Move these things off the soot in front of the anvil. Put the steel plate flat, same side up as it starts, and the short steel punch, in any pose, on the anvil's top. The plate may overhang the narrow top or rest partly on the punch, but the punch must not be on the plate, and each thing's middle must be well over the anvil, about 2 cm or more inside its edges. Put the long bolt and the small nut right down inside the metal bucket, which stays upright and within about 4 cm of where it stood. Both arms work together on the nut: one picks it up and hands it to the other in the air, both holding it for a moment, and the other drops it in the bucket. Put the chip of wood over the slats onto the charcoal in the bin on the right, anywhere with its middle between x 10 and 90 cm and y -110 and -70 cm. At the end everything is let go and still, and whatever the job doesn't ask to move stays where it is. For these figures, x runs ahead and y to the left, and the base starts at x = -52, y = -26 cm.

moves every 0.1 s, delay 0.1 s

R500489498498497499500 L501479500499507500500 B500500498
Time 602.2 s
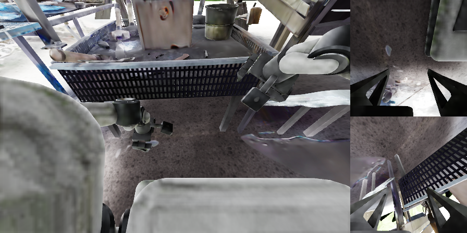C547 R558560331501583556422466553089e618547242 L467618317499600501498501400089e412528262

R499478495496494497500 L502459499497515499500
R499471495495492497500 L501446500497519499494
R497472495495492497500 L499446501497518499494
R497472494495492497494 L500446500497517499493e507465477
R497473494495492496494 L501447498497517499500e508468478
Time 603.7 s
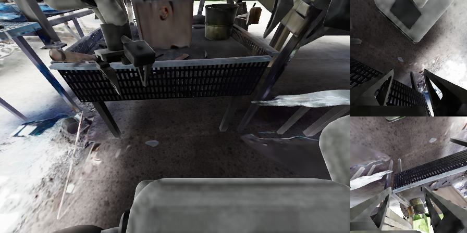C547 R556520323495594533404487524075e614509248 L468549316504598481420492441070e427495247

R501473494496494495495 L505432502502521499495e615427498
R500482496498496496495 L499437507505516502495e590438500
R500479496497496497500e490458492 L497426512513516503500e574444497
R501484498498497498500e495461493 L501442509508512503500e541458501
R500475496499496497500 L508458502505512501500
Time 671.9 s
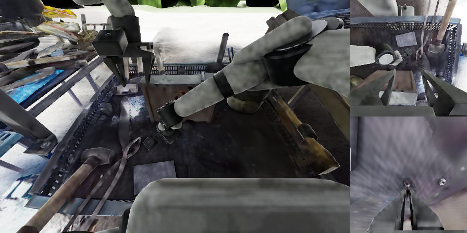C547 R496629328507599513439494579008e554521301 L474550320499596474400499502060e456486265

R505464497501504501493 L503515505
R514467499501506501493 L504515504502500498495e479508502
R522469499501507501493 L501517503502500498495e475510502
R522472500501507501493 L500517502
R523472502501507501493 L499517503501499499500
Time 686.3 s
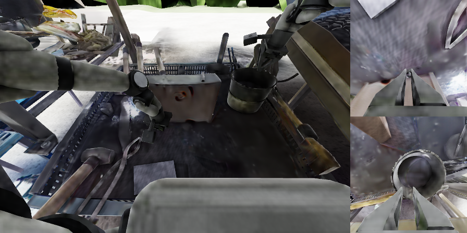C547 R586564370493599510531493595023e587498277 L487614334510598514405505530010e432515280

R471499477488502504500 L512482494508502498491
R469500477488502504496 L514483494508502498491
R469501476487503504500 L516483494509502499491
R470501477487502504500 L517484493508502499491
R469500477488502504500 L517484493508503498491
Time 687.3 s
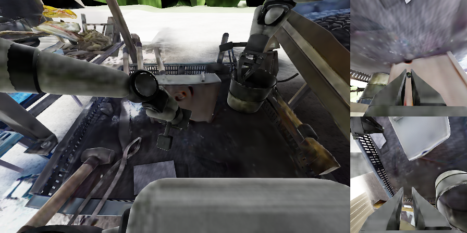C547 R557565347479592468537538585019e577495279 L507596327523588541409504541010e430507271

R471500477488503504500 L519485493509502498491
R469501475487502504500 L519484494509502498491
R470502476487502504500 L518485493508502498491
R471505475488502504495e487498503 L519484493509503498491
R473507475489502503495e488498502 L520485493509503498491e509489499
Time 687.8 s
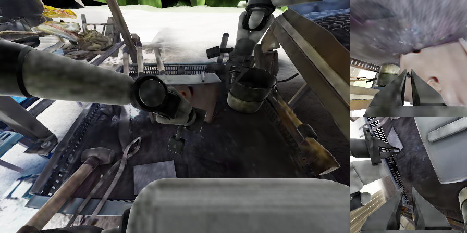C547 R544566336471582451537557573017e573494281 L518588323529579554411502545010e431505269

R475507477491502502500 L520486493508503498491e511487499
R484502487495501502500 L512491496505502499491
R490505489497501502500 L510493496504502499491
R491509489497501501500 L508494497504501500491
R491510488497501501500 L510493495504501500491
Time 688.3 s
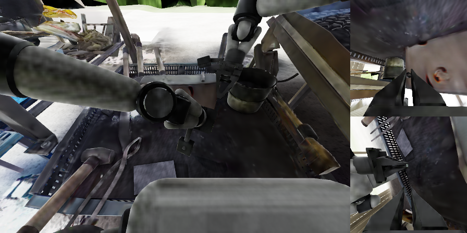C547 R536569328468576443537565567014e571494281 L524583321534572560412501548010e434502269

R493509491 L509494496503501500491e510489499
R493507492498501501500 L507496498503501499491e511487498
R495505493 L505496499
R496504494 L503498501502501500491
R496504495498501500500 L503498500
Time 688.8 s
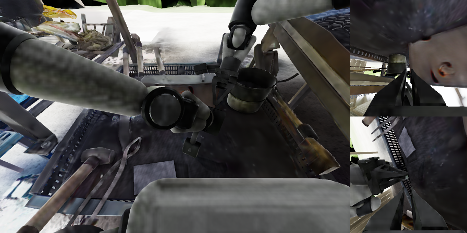C547 R534572325468575442536567565014e571495282 L528580320535569563413500549010e437498268

R497503496 L503499499
R496504495 L503498499501501500491e509490498
R496504495 L504497499502501500491e511489497
R497503496 L502499500
R498501498
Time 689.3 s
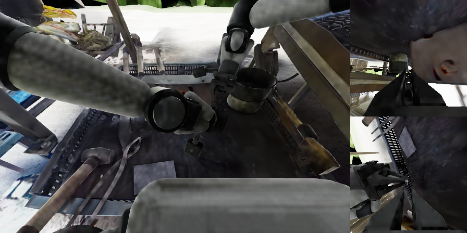C547 R533573323468574441536567564014e572495282 L530578319537567564414499551010e439496268

R498500498 L498502501
R499500498 L498501502
L498501502
L499501501
hold
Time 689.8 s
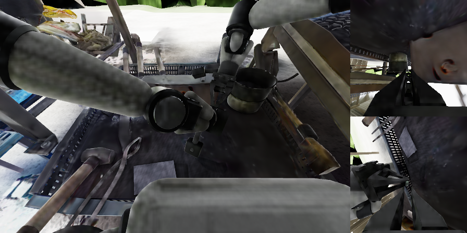C547 R532574323467574441537568564014e572495282 L529579319536567564414499550010e439496268

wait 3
R499501498
R498502496
R497503495
R498504495
R498504496
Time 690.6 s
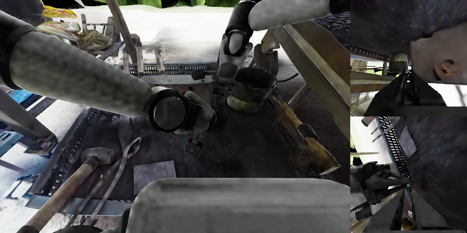C547 R531575321467574441537567564014e572495282 L529579319536567564414499550010e439496268

R498504496
R498505496
R498505495
R499503497
R499502497 L500498501
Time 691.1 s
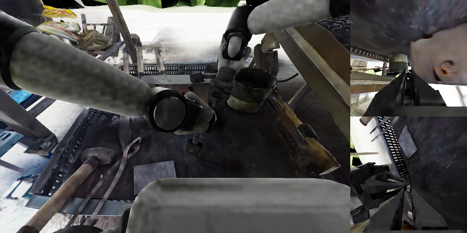C547 R531577320467574441537567564014e573496282 L529580319536568564414499550010e440496268

R499502497 L500498502
R499502498499500500486
R499502498498500500486
R500501498
hold
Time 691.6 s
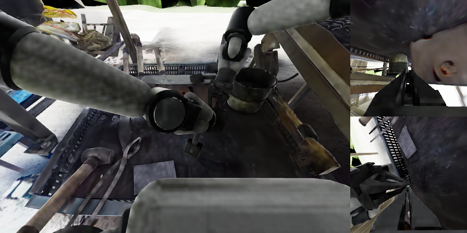C547 R531577319467574442537567564005e573496282 L529580319536568564414499550010e440496268

hold
hold
hold
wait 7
L500499500500500500521
L500499500500500500521
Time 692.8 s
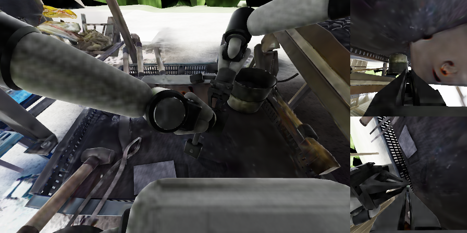C547 R530577319467574441537568563005e573496282 L529580319536568564414499550013e440496268

L500499500500500500517
L500501498
R501499502 L500501497
R501499502 L500501498
L500501498
R505490508 L499502497
R508481515 L498503497499499500500
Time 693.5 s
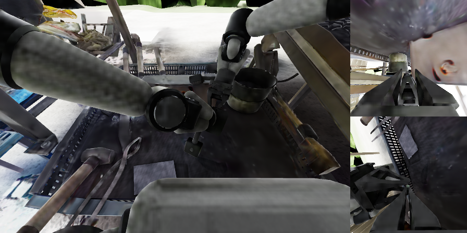C547 R530577319467572439537569562005e573496282 L529579320536568564413499550029e439496267

R513480521504500500496 L493504497497495500500
R514482520506498500496 L488505497495492500500
R517484519506498499496 L483504500493488501500e502493491
R519484520507499498496 L481504501492485501500e504491491
R520485519508499499496 L478502505493484502500
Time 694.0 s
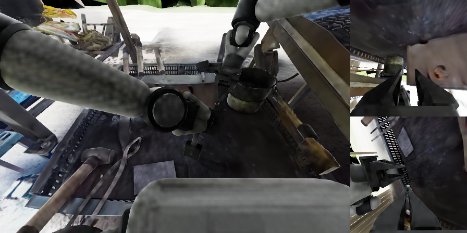C547 R538569329469578445538563568005e572494281 L524581319527574562407503537029e439495266

R520486519508498499496 L477503505492483502500
R522487520509498498496 L476502505491482502500
R523488520510498498496 L477500506491483502500
R523488519510498498496 L476503504490483502500e501495494
R525489520511499498496e500494492 L476503503490483502500e503494495
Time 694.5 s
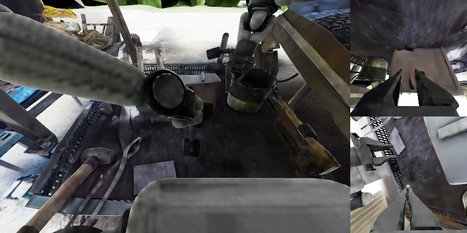C547 R548564337472585455536552577005e574493278 L513583321507584554400504507029e438494263

R525489521512499497496e499494493 L477502503492483502500
R522488521511498498496 L477505500492482501500
R520489521511497498496 L478505498494482500500
R522491522511498497496 L477507496495481500500
R524492522511498497496 L478511490495480499496e501497495
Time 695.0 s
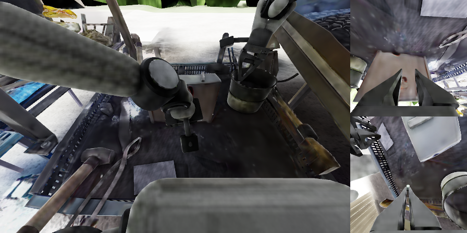C547 R560560347478593470537536586005e575491276 L502584321491589544403502476029e438494261

R523494521511498498496 L478515484495481498500e502497494
R523496521511498498496 L480513484497482499494
R524497522511498497496 L483511485498482498500
R523499522511498497496 L480514482497481498500
R522500522510498497496 L479515481497480498500
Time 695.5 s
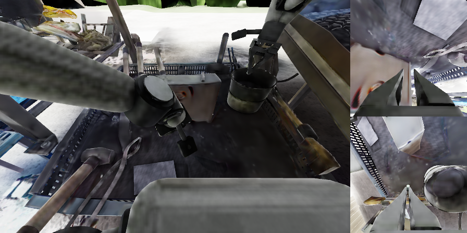C547 R571558357483598487535518592005e578492275 L492591315481592535417504445023e437494260

R523502522510498497496e501503503 L479516481497480498494
R523503522510498497496 L480516481497481498494e499502502
R522504522510498497496 L481516481497481497494e499502502
R520504523510497497496 L481514483497481498500
R522505522510498496496 L482513483497482498500
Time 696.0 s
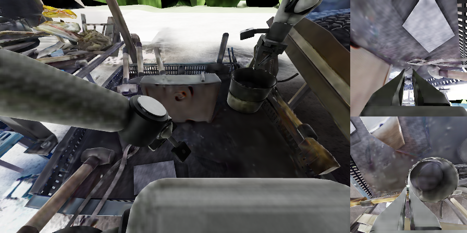C547 R582561367489599503532501595005e579495277 L481598307474594524441504419014e435497260

R523505522510498497496 L481516480496481497500
R521506522510498497496 L480516480497480497495
R521507521509498497496 L480516481497481498495
R520509520508498497496 L481521479497482499500
R520509521508498498496 L480525478497482499500
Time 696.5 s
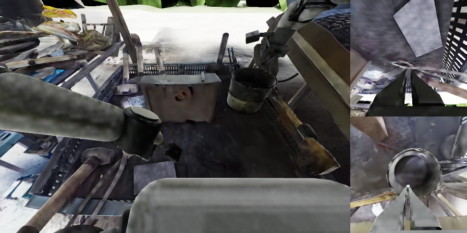C547 R593564377494598518529484595005e582499280 L470605300471595512471503404008e431503263

R517510519507498498496 L482528477496485500500e492520514
R515510516506499498496 L483527479497488501500e494520515
R511507513505499498496 L485523486499491502500
R506506510503499499496 L489521485498493502500
R502506508 L491519487498494502500
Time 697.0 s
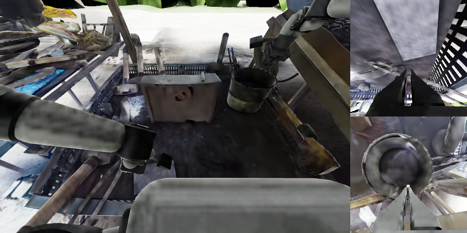C547 R600569384497596526528476593005e583503284 L463617291468595503490500400008e427512268

R501507507 L493515492499496501500
R501506506 L494513492498497501500e501506508
R500504505 L494509494499497501500e503503507
R500502505 L496508497
R500501505 L499507496500499500500
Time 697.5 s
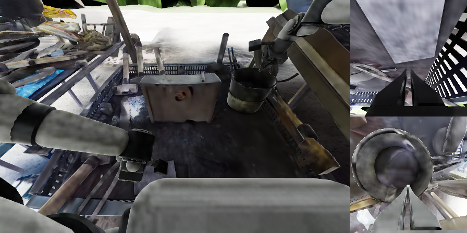C547 R601572386497596526527476593005e583506286 L459622289466594501496500400008e426518272

R500501504 L498507494
R500501503 L497506494498498501500e503502506
R500501504 L497505498e504499506
R500500504 L499505500
R499500503 L500504497
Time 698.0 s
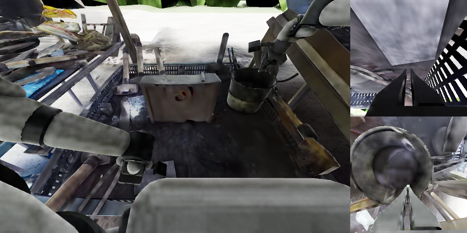C547 R601573386497596526527476593005e583507287 L458625287465594499498499400008e426519274

R499499503 L499503497
R499499503 L500502497
R499499503 L500502498
R499499503 L500501498
R499498502 L500501498
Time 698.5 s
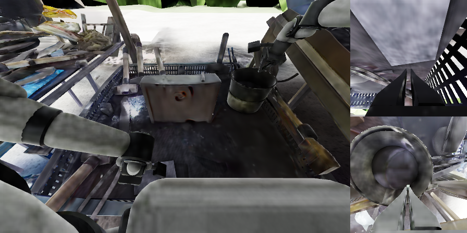C547 R601573387497596527527475593005e582507287 L458626287466594499498498400008e426519274

hold
hold
hold
R501509501501499499496
R501519501
R501532500
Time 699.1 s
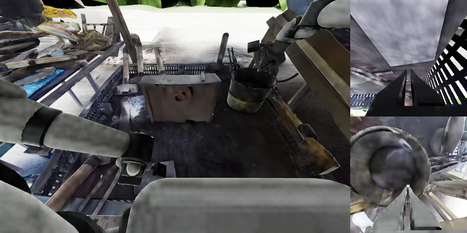C547 R601575389497596529526472593005e583508288 L458626287466594499498498400008e426519274

R501539498
R501536498
R499535498
R499536499
R500535498
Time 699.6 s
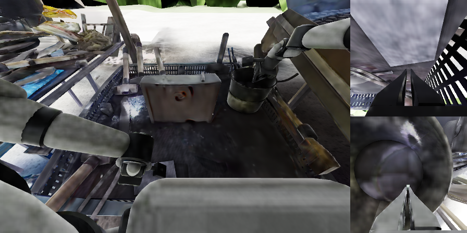C547 R601592389497596529526473593005e584515291 L458626287466594499498498400008e426519274

R500536498
R501536499
R501529498
R499524498
R499520500
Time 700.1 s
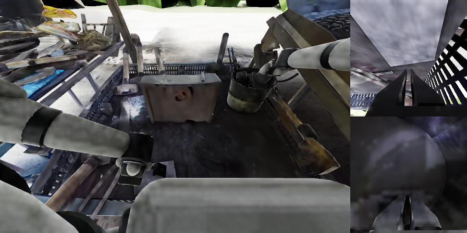C547 R602608388497596527526474593005e584523294 L458626287466594499498498400008e426519274

R500514500
R499511499
R499505499500500500520
R500500500500500500520
R500499499500500500516
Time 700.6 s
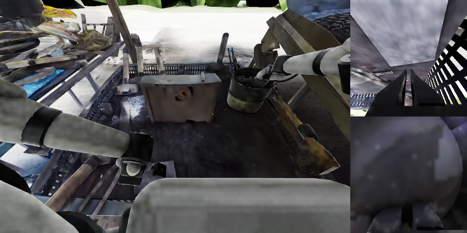C547 R602612388497596528526473593021e583525296 L458626287466594499498498400008e426519274

hold
hold
hold
hold
R500489499
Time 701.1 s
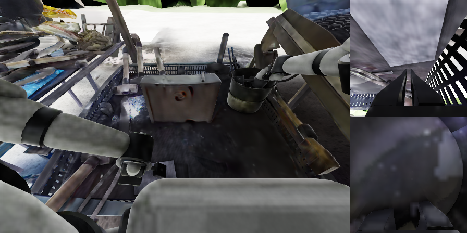C547 R601612388497596528525474593023e584524295 L458626287466594499498498400008e426519274

R501478500
R502458501
R502445500
R501439500
R501439500
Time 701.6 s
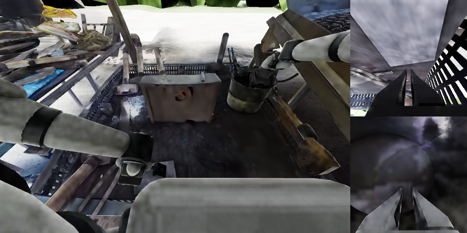C547 R601593389497596529525473593023e584516291 L458626287466594499498498400008e426519274

R502442499
R501442499
R501449499
R501454500
R501474500
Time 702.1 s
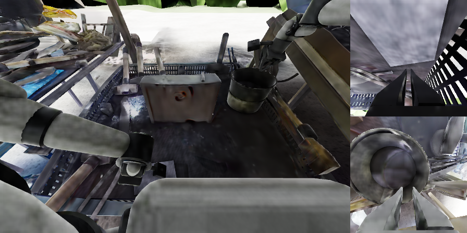C547 R601568388497596528525473593023e582506287 L458626287466594499498498400008e426519274

R501490500
hold
R499502499
R500501499
R500501499
R500500499
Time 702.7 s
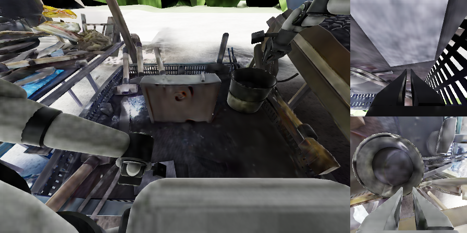C547 R601565388497596529525473593023e581505286 L458626287466594499498498400008e426520274

hold
hold
L499501499500499500500
L498503498
L498504496499498500500
L499502497
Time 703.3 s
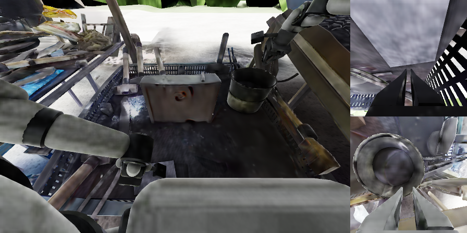C547 R601565388497596528525473593023e581505286 L458627286466594499498498400008e426520274

L498502497499498501500
L496502498e503498503
L495502497500498501500e503497503
L498500500
L501501501
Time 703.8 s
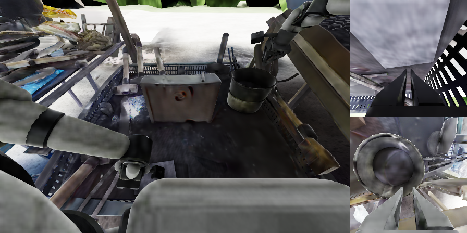C547 R601565388497596528525473593023e581505286 L456629284465594497501497400008e427521275

L500502501
L500503500
L501504499
L501504499
L500503500
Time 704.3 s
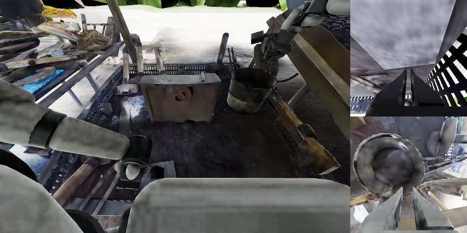C547 R601565388497596528525473593023e581505286 L456630284465594497501497400008e427522275

L501503500e504499505
L502504501
L501503500
L501503501
L501503500
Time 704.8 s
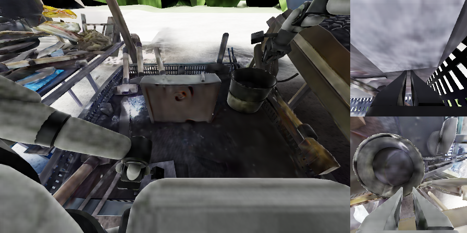C547 R601565388497596528525473593023e581505286 L456632285465594498501498400008e427522277

L500500500
hold
L501499500
L501498499
hold
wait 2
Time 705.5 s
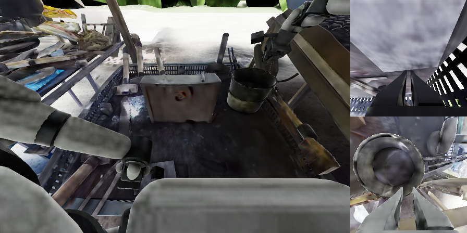C547 R601565388497596528525473593023e581505286 L456631285465594498501498400008e428522277

hold
hold
L506499501500500498509
L511501504500501497509
L514502506500501494517
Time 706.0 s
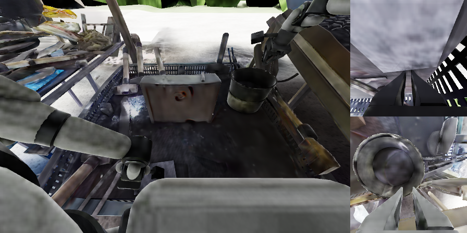C547 R601565388497596528525473593023e581505286 L456632284466594496502497400015e427522276

L517501509501501492513
L521501513503501489519
L524501517504502488514
L532502521505503484520
L531501520505502483514
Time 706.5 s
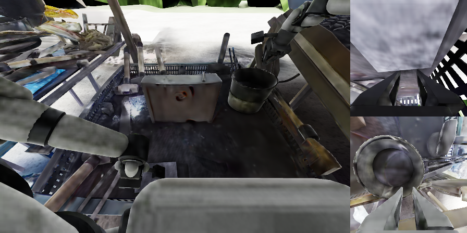C547 R601565388497596528525473593023e581505286 L457631285472596494504495400042e427519274

L538503522506504479520
L536501521505503480513e492498487
L534501518503502481518e491501487
L549504519503503474513e489504487
L531500514503502482507
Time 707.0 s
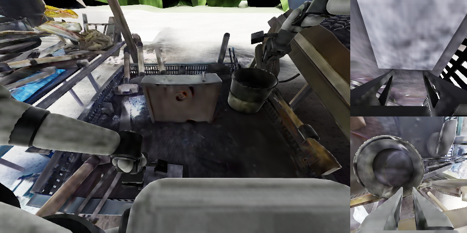C547 R601565388497596528525473593023e581505286 L467632292495600499501499400072e425517269

L513500501500501493500
L509500501500501495500
L510499502500501494500
L512498503501501492500
L511496503500501493500
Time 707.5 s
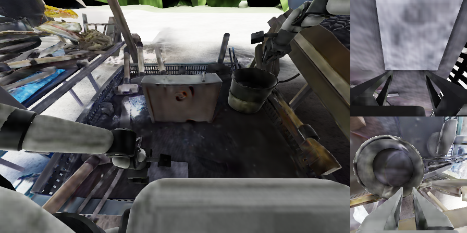C547 R601565388497596528525473593023e581505286 L470632293504600500500500400072e423517266

L510496503500500494500
L507497502500500496500
L506499502e497504498
L505500502e497504499
L505499501
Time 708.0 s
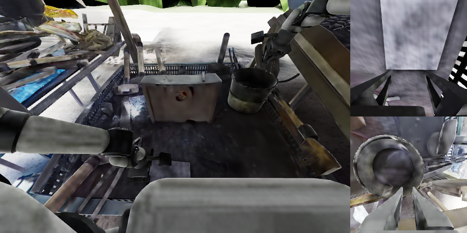C547 R601565388497596528525473593023e581505286 L472632294508600500500500400072e422517264

L504499500
L504498501
L500500500500500500500
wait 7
R491498488499498500500 L501499500
R483497475498496500500 L501498500500500498500
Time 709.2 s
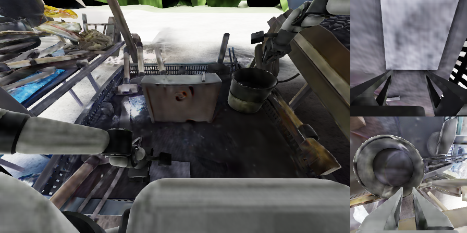C547 R600566386497596526524475594023e582503284 L472632294508600500499500400072e422517264

R481493473500496501500 L501498500
R483490475501494501500 L501498499
R483494473499491502500 L501497499500500498500
R483496478498492502500 L501497500
R482497478498490502500 L501497500500500497500
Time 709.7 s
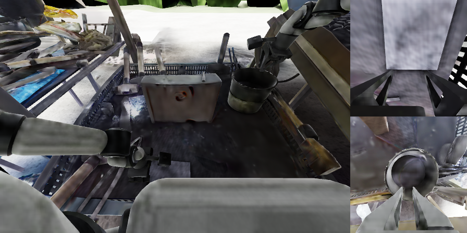C547 R590565373493597522512479597023e586496273 L472631294511599500500500400072e421517262

R479499474497487502500 L501497500
R483499477497489502500 L501497500
R484498478497489501500 L500497499500501498500e496500491
R481500474497487501500 L500497499500500497500e496500489
R484501478497489501500 L500498499
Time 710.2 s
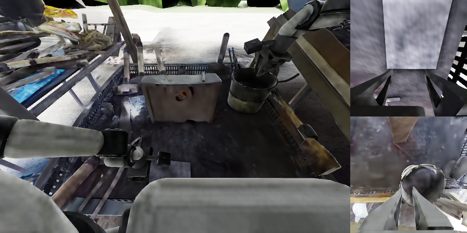C547 R580565361486598514491484598023e588493266 L472630293514599500499500400072e421516260

R484500478497489501505 L500498500500500498500
R482501474497487501505 L500497501
R483502478497489502500 L499497500500500498500
R484503479497489502500 L499497500
R482506475497486503500 L499497501500500498500
